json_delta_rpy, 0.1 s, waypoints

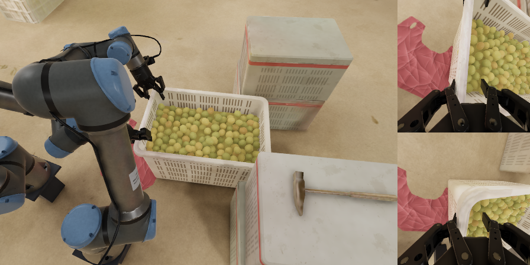R 546 -18 281, -1 -47 -89, 51 -76 40, 57. L 346 -118 286, 48 -12 -87, 51 -76 39, 57. Camera 42 -585 1073, 48 32 -82, 56 -83 0

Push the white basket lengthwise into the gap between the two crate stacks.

{"right": {"position": {"x": 4.1, "y": -9.1, "z": 7.0}, "rotation": {"roll": -0.3, "pitch": 0.4, "yaw": -0.1}, "grip": 0.64}, "left": {"position": {"x": 2.2, "y": -4.3, "z": 5.9}, "rotation": {"roll": 0.1, "pitch": -0.7, "yaw": 0.3}, "grip": 0.64}}
